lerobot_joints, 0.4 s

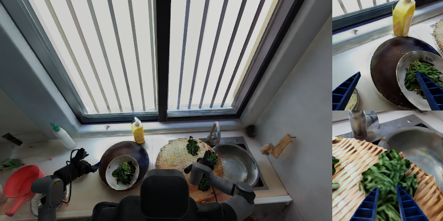R joints -35 -58 54 -114 -4 93 2, 436 -367 249, 59 -53 -61, -55 -82 17, 31. L joints 19 52 57 -124 -87 -77 -66, 341 412 468, 76 -31 -58, -38 -92 0, 102. Camera -91 -27 1367, 69 -1 -73, 0 -100 1
{"right_j1.pos": -35.0, "right_j2.pos": -58.0, "right_j3.pos": 54.2, "right_j4.pos": -114.5, "right_j5.pos": -3.9, "right_j6.pos": 92.7, "right_j7.pos": 1.9, "right_grip.pos": 30, "left_j1.pos": 19.0, "left_j2.pos": 51.5, "left_j3.pos": 56.8, "left_j4.pos": -123.5, "left_j5.pos": -87.0, "left_j6.pos": -76.8, "left_j7.pos": -65.8, "left_grip.pos": 100}

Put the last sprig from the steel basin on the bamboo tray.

{"right_j1.pos": -35.0, "right_j2.pos": -57.6, "right_j3.pos": 54.5, "right_j4.pos": -113.8, "right_j5.pos": -3.3, "right_j6.pos": 92.3, "right_j7.pos": 2.3, "right_grip.pos": 25, "left_j1.pos": 19.0, "left_j2.pos": 51.5, "left_j3.pos": 56.8, "left_j4.pos": -123.5, "left_j5.pos": -87.0, "left_j6.pos": -76.8, "left_j7.pos": -65.8, "left_grip.pos": 100}
